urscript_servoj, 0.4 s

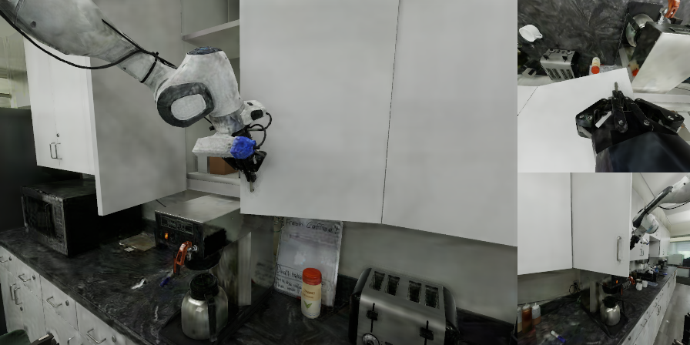R joints 6 -2 -18 -124 27 151 -46, 643 -108 575, 55 12 -83, -21 98 0, 9. Camera 111 -585 688, 76 64 -14, 64 -76 1
servoj([0.1080, -0.0385, -0.3138, -2.1565, 0.4778, 2.6322, -0.8013])
rq_move(229)

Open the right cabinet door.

servoj([0.0596, -0.1691, -0.4295, -2.2549, 0.5865, 2.4891, -1.1703])
rq_move(255)
